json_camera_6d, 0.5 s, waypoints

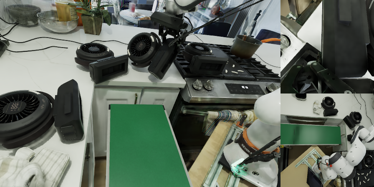R 154 -243 783, 2 67 74, -74 -49 46, 74. Camera 486, 15 -76 -63
{"arm": {"position": [0.154, -0.243, 0.783], "rotation": [-0.669, 0.562, -0.486, -0.743, -0.488, 0.458], "gripper": 0.074}}

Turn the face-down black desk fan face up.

{"arm": {"position": [0.191, -0.231, 0.860], "rotation": [-0.590, 0.182, -0.786, -0.741, -0.508, 0.439], "gripper": 0.035}}
